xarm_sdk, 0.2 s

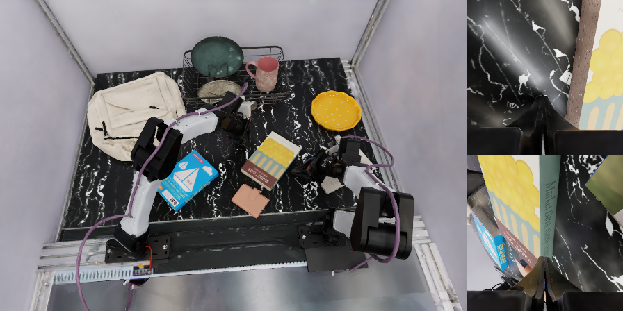R 218 -229 47, 52 55 -65, -41 -51 -75, 0. L 356 -76 17, 13 -59 -80, -53 -72 45, 0. Camera -188 -5 932, 48 -1 -88, -7 -100 -2
right.set_servo_cartesian([218.1, -228.7, 46.9, -130.9, -2.4, -41.8])
right.set_gripper_position(0)
left.set_servo_cartesian([355.7, -75.6, 16.6, 150.7, -23.9, -23.8])
left.set_gripper_position(0)

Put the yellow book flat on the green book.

right.set_servo_cartesian([222.1, -230.0, 47.9, -130.9, -1.7, -43.3])
left.set_servo_cartesian([358.0, -83.9, 25.1, 149.5, -25.7, -25.6])
